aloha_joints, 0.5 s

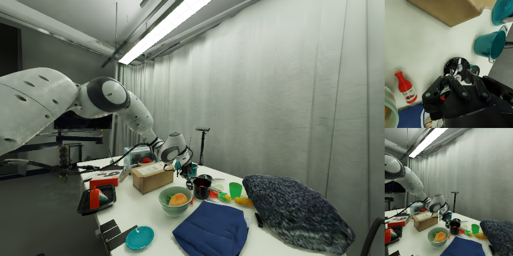R joints 29 42 -16 -98 29 166 66, 763 176 85, 46 10 -88, 83 29 47, 46. Camera 178 -393 449, 73 68 -4, 69 -73 3
[0.507, 0.732, -0.278, -1.712, 0.505, 2.893, 1.144, 0.52]

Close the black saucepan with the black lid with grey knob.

[0.501, 0.968, -0.371, -1.306, 0.416, 2.512, 1.259, 0.51]
